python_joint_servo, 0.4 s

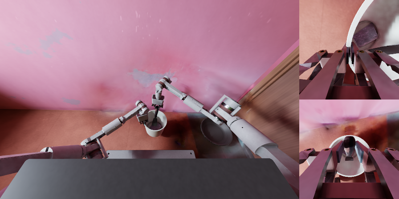R joints 158 -91 -153 -58 46 93 62, 627 -65 377, 21 -2 -98, -21 -98 -2, 29. L joints -110 -102 141 -72 -10 89 -71, 528 46 263, 2 -8 -100, 31 -95 8, 5. Torso joints 149. Base. Camera 113 -2 1106, 64 0 -77, 0 -100 -1
right.servo_j([2.750, -1.585, -2.662, -1.016, 0.796, 1.615, 1.079])
right.gripper.move(0.029)
left.servo_j([-1.913, -1.786, 2.466, -1.257, -0.166, 1.562, -1.231])
left.gripper.move(0.005)
torso.move(0.149)
base.move(0.000, 0.000, 0.000)

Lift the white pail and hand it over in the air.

right.servo_j([2.546, -1.644, -2.619, -0.818, 0.583, 1.454, 1.202])
right.gripper.move(0.000)
left.servo_j([-1.916, -1.788, 2.464, -1.258, -0.170, 1.559, -1.228])
left.gripper.move(0.000)
